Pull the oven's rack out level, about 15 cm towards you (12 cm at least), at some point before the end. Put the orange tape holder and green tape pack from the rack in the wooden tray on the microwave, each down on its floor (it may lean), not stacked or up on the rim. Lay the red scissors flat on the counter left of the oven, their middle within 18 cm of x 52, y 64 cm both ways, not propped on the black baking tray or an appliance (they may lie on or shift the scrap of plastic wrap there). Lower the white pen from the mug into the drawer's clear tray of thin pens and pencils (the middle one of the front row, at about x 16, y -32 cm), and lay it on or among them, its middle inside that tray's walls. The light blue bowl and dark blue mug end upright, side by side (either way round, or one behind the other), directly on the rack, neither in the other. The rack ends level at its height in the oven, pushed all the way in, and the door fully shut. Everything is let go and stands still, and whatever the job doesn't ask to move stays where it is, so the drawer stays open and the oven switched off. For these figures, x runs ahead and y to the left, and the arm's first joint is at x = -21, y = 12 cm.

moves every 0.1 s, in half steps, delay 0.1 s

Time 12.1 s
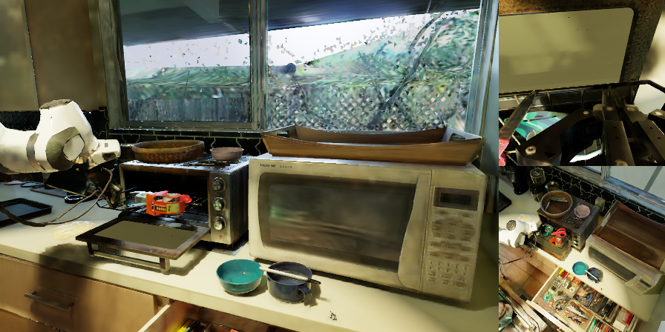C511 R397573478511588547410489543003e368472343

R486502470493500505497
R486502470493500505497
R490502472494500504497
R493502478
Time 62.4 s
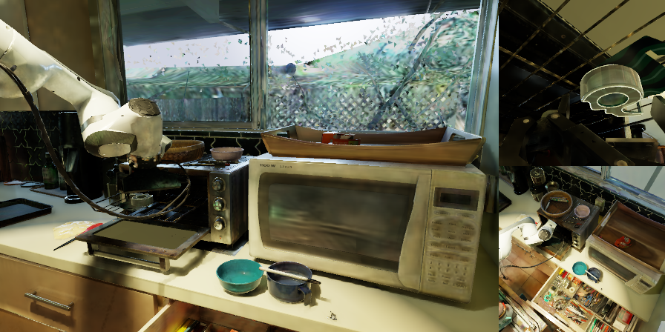C511 R418567481475578558407498462082e378475349

R493518505
R494512504
R495506502
R496502500
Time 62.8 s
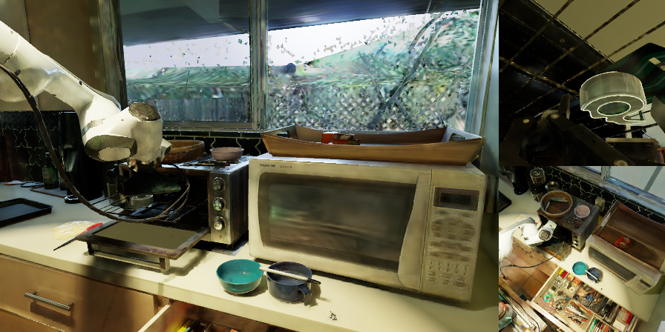C511 R417569482475578558407498462082e378476350

R496502500
R496502498
R497504496
R501504494
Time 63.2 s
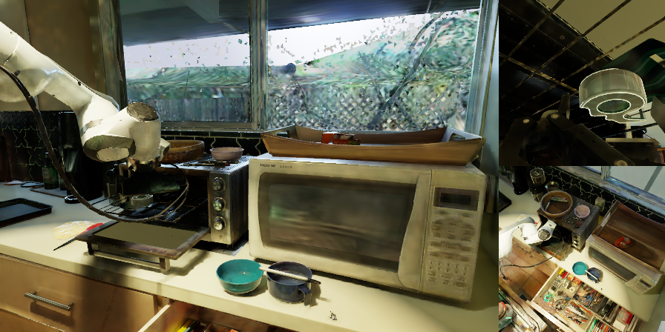C511 R417569483476578558407500462082e378476350

R501502494
R503500495
hold
hold
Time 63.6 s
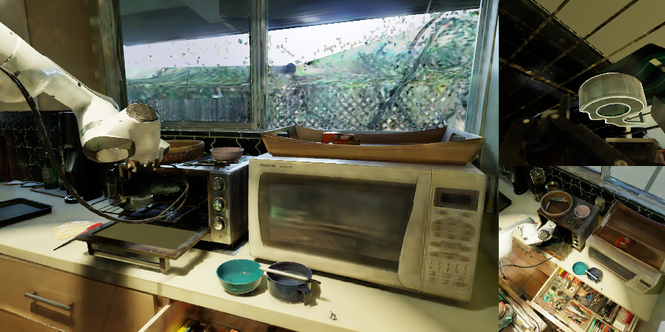C511 R417570482476578558407500462082e378476350

hold
R498498499
R498498499500498500460
R498498499500500500460
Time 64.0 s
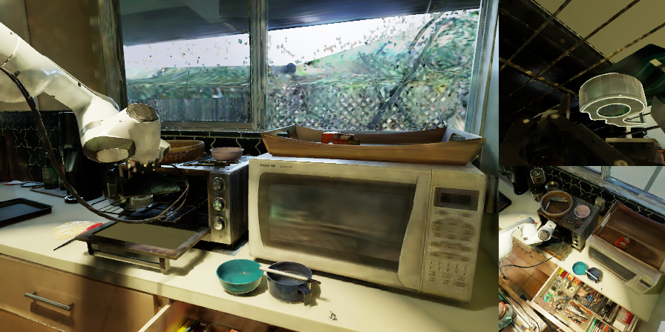C511 R417570482476578558407500462081e378476350

R498498499500500500460
R498498499500500500460
R499498497499500502460
R499498497499500502460
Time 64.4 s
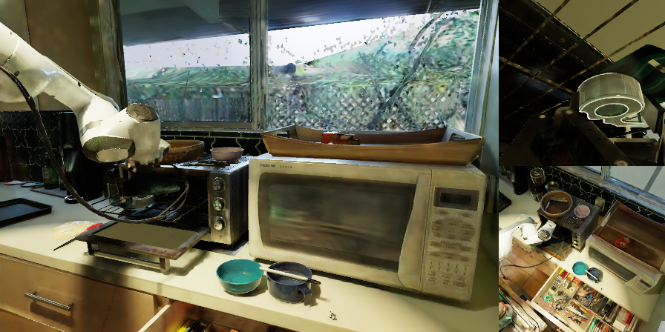C511 R417569482476578558407500462064e378476350

R499498497499500502460
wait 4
R494474490
R490450479
R486424466490500497490
